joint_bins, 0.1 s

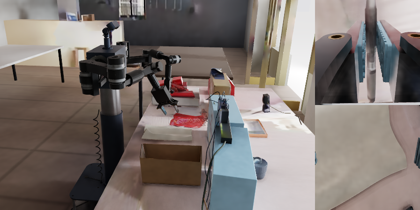R joints 1 52 -109 71 68 0, 431 -94 161, 42 25 -87, 89 -32 34, 82. L joints 2 47 -95 91 -90 134, 373 246 94, -3 1 -100, -10 -100 -1, 10. Camera 522 -1835 852, -10 93 -34, 99 11 0

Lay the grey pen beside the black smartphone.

128 128 128 128 128 128 254 128 133 131 129 128 120 23
